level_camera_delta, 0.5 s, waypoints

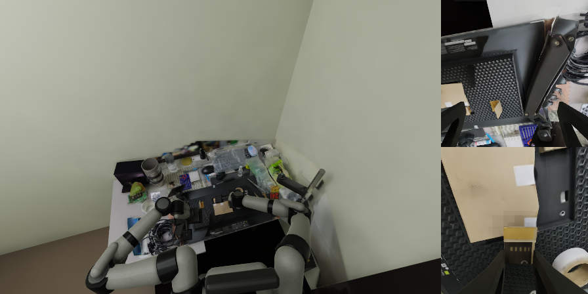R 50 1131 507, -5 98 17, -7 -17 98, 26. L -178 997 348, -1 100 4, -100 0 -10, 88. Camera 1222, -2 77 64, 100 2 0

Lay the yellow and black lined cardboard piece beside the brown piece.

R490493510509461487495
